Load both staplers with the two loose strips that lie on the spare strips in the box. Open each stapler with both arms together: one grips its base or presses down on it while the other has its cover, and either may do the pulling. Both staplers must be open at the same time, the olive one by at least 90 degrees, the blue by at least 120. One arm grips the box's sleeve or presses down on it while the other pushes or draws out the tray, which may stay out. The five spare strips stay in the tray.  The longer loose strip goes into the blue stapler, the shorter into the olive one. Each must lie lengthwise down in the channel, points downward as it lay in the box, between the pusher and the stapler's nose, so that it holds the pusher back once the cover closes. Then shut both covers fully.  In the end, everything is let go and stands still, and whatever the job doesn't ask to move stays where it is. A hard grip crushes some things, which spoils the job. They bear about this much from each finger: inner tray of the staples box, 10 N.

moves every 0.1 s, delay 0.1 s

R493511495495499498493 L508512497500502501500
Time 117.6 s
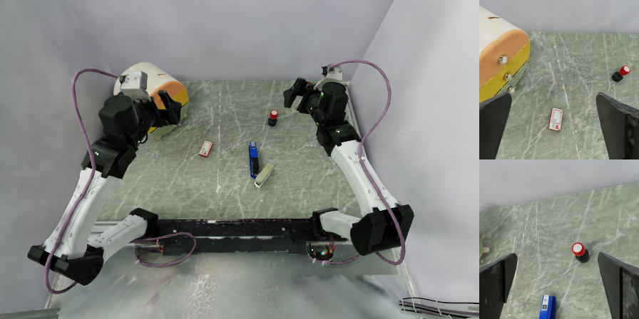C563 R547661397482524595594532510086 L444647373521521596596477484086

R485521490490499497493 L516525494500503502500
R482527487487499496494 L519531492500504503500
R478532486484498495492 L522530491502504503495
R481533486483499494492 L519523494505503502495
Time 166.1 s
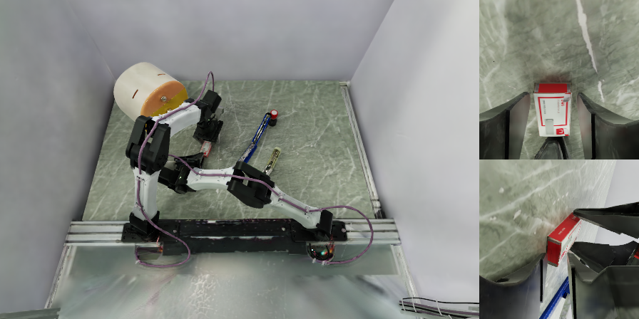C563 R459734376506544590500410544022 L466733391507597523595501469046

L500500499500500500495
L500500499500500500495
L499500499500500500495
L499500499500500500495
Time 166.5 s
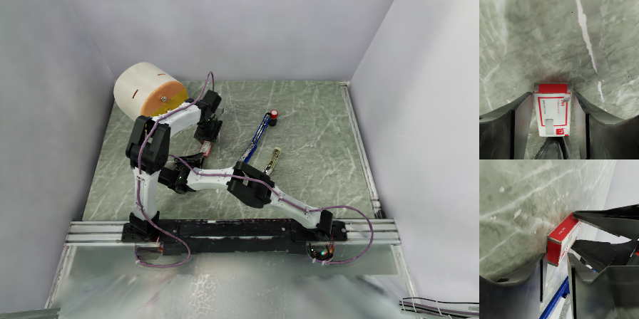C563 R459734376506544590500410544022 L466733391507597523595501469039

L499500499499500500495
L499500499499500500495
L500500499499500500495
L500500499499500500495
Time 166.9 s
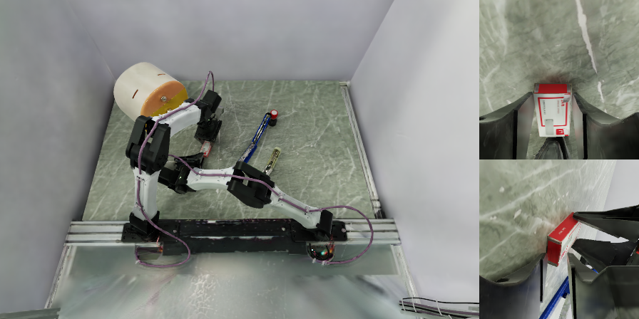C563 R459734376506544590500410544022 L466733391507597523595501469037

R501499505 L500500499499500500508
R503499509
R502499508
R503499511
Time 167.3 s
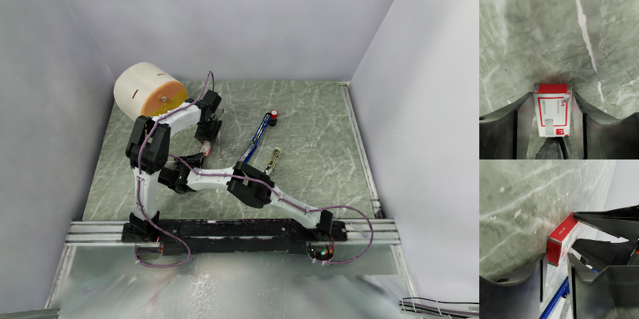C563 R459734376507544590499410544022 L466733391507597523595501469037

R502498512
R502498511
R502498512
R503498513
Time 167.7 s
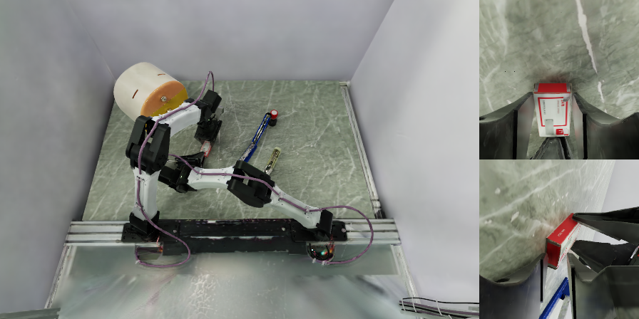C563 R460734377507543590498410543021 L466733392507597523595501469037

R503498515499501503500
R504498516499501503500 L499501498
R504499515498501503500 L499501498
R503498514498501503500 L498502496
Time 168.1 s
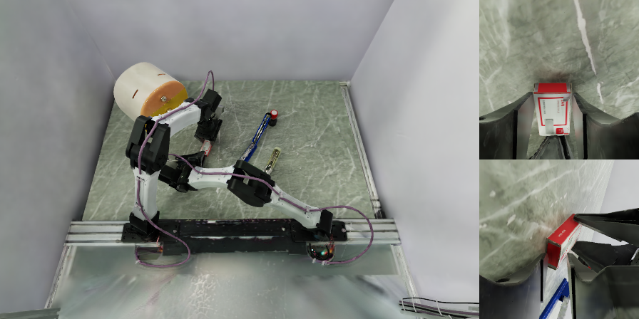C563 R460734378507542590497410543021 L467733393507597525595501469037

R503499512498500503500 L498502496
R503498512499500503500 L498502496
R503499512499500503500 L498502496
R503498512498501503500 L498502496
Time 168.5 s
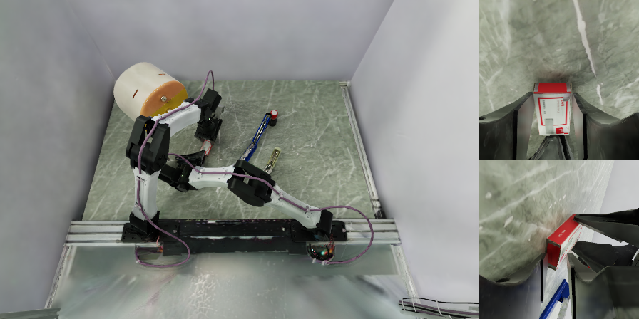C563 R460734378506542590497410543021 L467733393507597525595501469037

R502499511498501503500 L499502496
R502499510 L499503495
R503498509 L499503495
R503499509 L499503495
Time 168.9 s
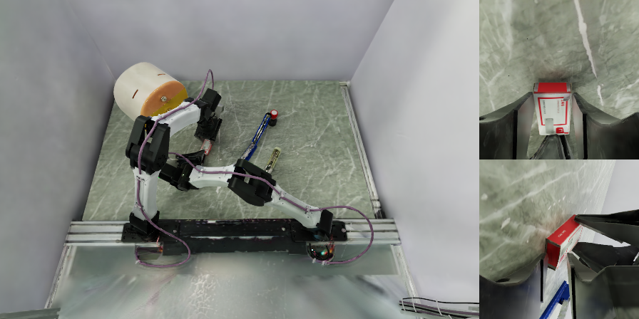C563 R460734379506543590498410543021 L466733393507596525595501470037

R502499509 L499503495
R502498509 L499503495
R502498509 L499503495
R503498509 L499503495
R503499509 L499503495
R503499509 L499503495
R501498503 L498502495
R499498498 L498502495
R497497493 L498502495
R496497488 L499502495
R494491484 L499502496
R493485480 L498502497
R492477479
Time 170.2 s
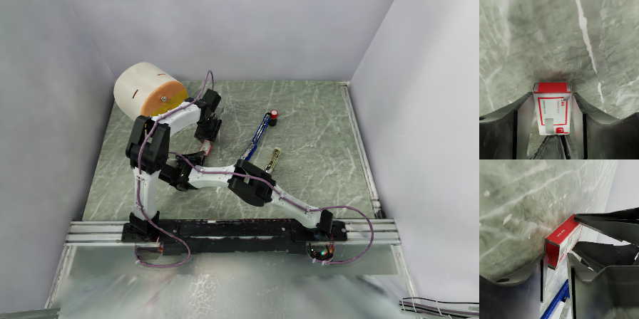C563 R460733377507545589500411545021 L465734389505598519595501469038

R491472477 L503498509505500499500
R491475480 L504498511506500499500
R491477481503499500500 L504498512506500499500
R491480484504498500500 L503498513506500499500
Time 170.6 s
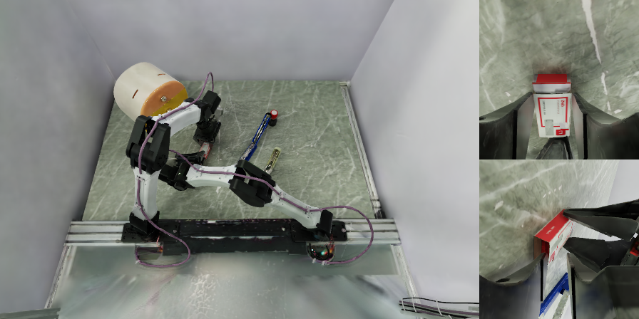C563 R460731376508547588501412547021 L465734389505598518595500469038

R492482487505499501500 L503498513506500499500
R492482489505499501500 L503498512506500499500
R492482490505499501500 L503498511506500499500
R492483491504499502500 L504498510505500498500
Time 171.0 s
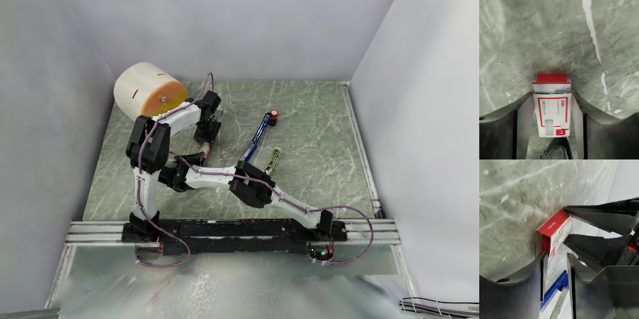C563 R460730374508547588499412547021 L465734389505598518595500469038

R493485494503500502500 L503498510505500499500
R497490498 L503498511505500498500
R501493502 L504498511505500498500
R503499503 L503498511505500498500
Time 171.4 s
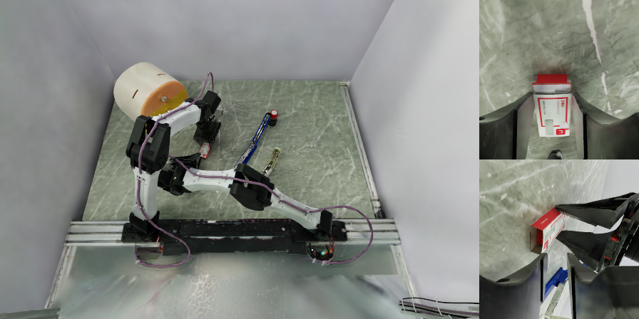C563 R457726371506544590501410544021 L465734389505598518595500469038

R503502502 L504498510505500498500
R503502502 L504498510505500498500
R502502501 L504498510505500498500
R501502501 L504498510505500498500
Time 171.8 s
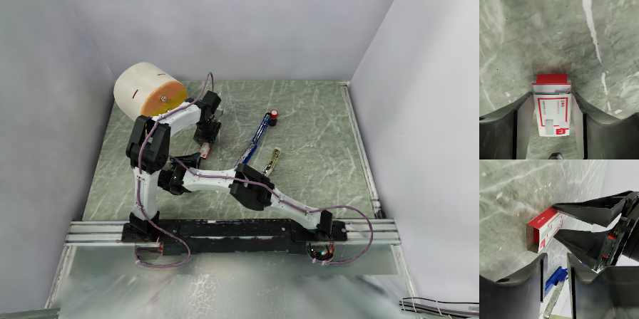C563 R457726371507544590500410544021 L465734389505598518595500469038

R501502500 L504498510505500498500
R501502500 L504498510505500498500
R500502500 L504497511506500498500
R500502500 L504497511506500498500
R500502500 L504497511505500498500
L504497511505500499500
R500502500 L504497511505500499500
L505497511505500499500
L504497511505500498500
L503497511505500498500
R500507500 L503497511505500498500
R500511501 L504497511505500499500
R500511501 L505497511505500499500
R498512502 L504497511505500499500
R498513503 L503497511505500498500
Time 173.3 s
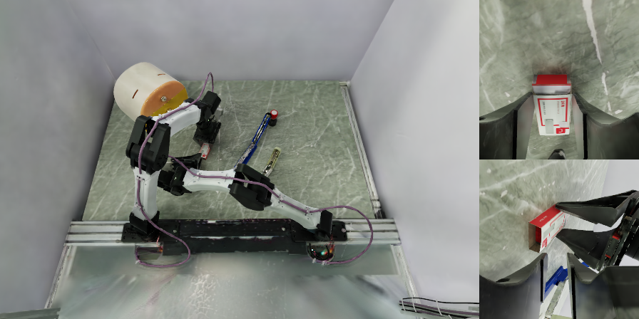C563 R458727371507544590500410544021 L465734389505598518595500469038

R498515504 L503497511505500499500
R499515504 L504497511505500498500
R499516504 L504497511505500498500
R499518505 L503497511505500498500
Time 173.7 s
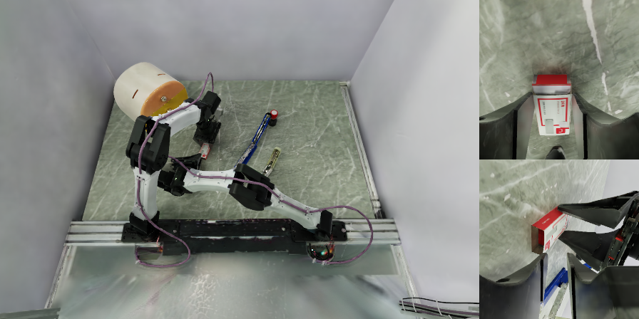C563 R457728372506544590502410544021 L465734389505598518595500469038

R500519505 L504497511505500499500
R501520504 L504497511505500499500
R501519504 L505497511505500498500
R501518503 L503497511505500498500
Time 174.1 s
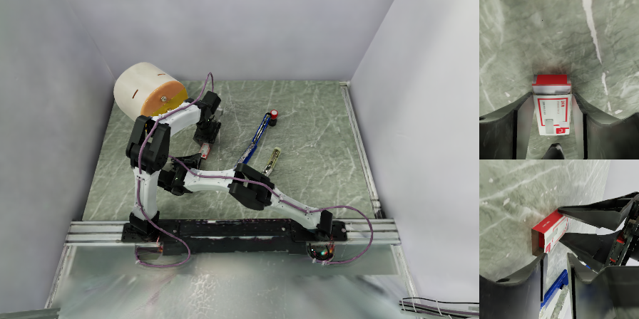C563 R457729372506543590502410543021 L465734389505598518595500469038

R500517503 L504497511505500498500
R500517502 L504497511505500499500
R500517502 L504497511505500499500
R501517502 L504497511505500498500
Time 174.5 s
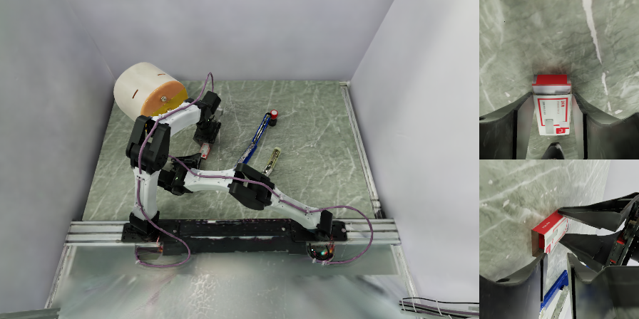C563 R457728373506543590503410543021 L465734389505598518595500469038

R501517501 L503497511505500498500
R501515500 L504497511505500498500
R501509499 L504497511505500499500
L505497511505500499500
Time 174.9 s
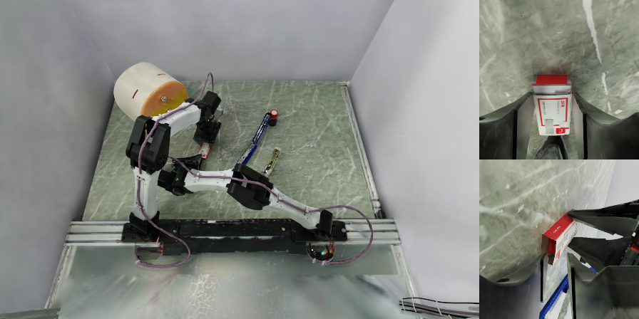C563 R458734373507544589500410544021 L465734389505598518595500469038

R499497500 L504497511505500498500
R499496500 L504497511505500498500
R499496500 L503497511505500499500
R499496500 L504497511505500499500
R499496500 L504497511505500498500
R499496500 L503497511505500498500
R499496500 L503497511505500498500
R499496500 L504497511505500499500
R499496500 L505497511505500499500
R499496500 L504497511505500499500
R499496500 L504497511505500498500
R499496500 L503497511505500498500
R499496500 L503497511505500499500
R499497500 L504497511505500499500
R501497504 L504497511505500499500
R502496508 L503497511505500498500
R502497508 L503497511505500498500
R503497511 L503497511505500498500
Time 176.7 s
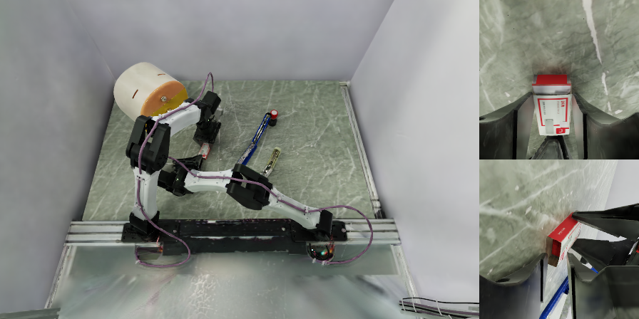C563 R458733374507544589499410544021 L465734389505598518595500469038

R504498511 L504497511505500499500
R504498509 L504497511505500499500
R504499508 L504497511505500499500
R503498507 L503497511505500498500
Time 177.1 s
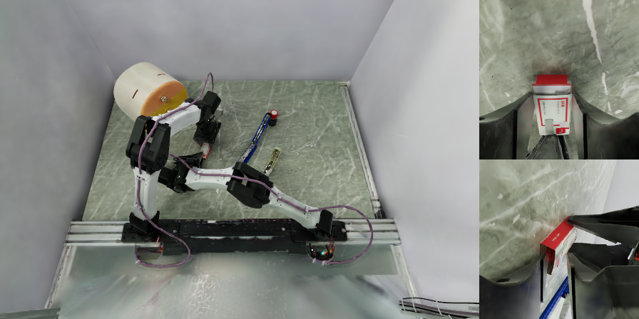C563 R459734376508544590499410544021 L465734389505598518595500469038

R503498507 L503497511505500499500
R504498509 L503497511505500499500
R504498507 L504497511505500498500
R504498506 L503497511505500498500
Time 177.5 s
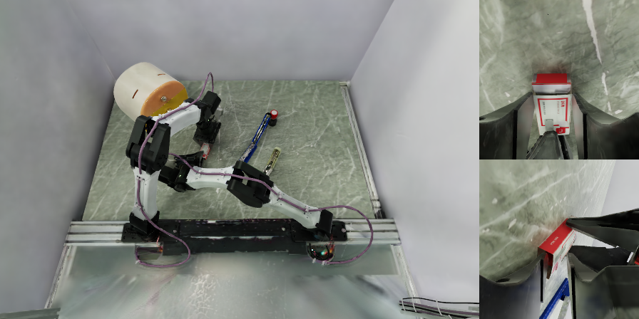C563 R459734378507543590499410543021 L465734389505598518595500469038

R503498503 L503497511505500498500
R502498502 L504497511505500499500
R502498502 L504497511505500499500
R502498502 L504497511505500499500
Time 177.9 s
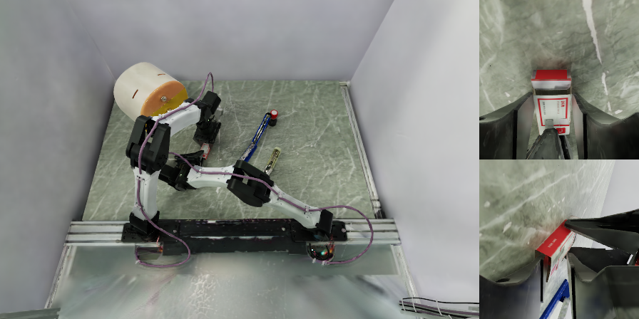C563 R459734378507543590499410543021 L465734389505598518595500469038

R502498501 L503497511505500499500
R502498501 L503497511505500498500
R501498500 L503497511505500499500
L503497511505500499500
